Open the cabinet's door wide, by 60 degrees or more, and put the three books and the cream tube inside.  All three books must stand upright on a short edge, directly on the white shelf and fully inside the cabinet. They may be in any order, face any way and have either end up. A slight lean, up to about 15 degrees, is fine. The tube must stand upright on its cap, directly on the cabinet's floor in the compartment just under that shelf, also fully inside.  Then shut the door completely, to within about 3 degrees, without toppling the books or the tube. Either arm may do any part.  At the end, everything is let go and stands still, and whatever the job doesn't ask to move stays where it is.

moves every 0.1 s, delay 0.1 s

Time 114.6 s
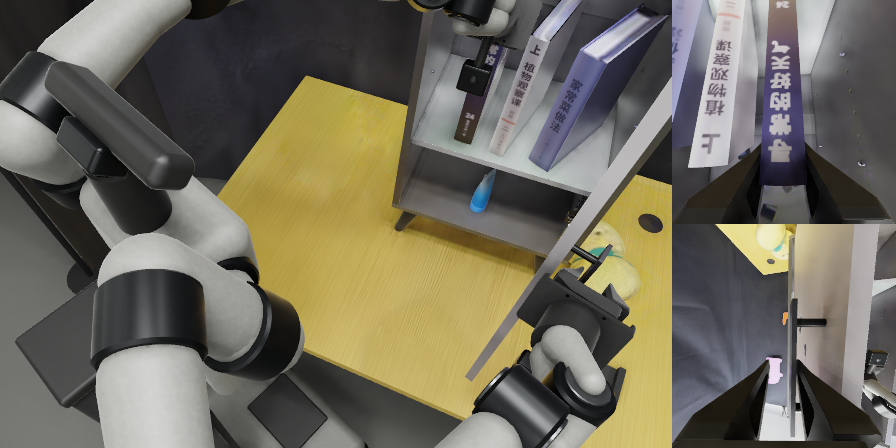C557 R580637320561535571424500565032e483603239 L570624427535563569411500546035e461585396

L499504501
L499504501
L499504500
L499504500
L499504501
L499503501
L500503500
L500503500
L500502500
L499502501
L499502500
L500502500
L500502501
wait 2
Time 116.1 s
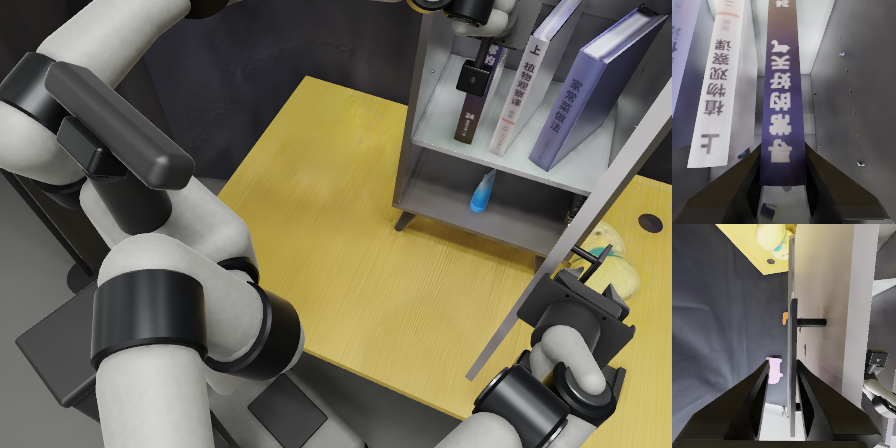C557 R580637320561535571424500565032e483603239 L570624427535563569411500546035e461585396

hold
L500501500500501500516
L500502500500501500516
L500502500499501500515
L501496499
L501493498
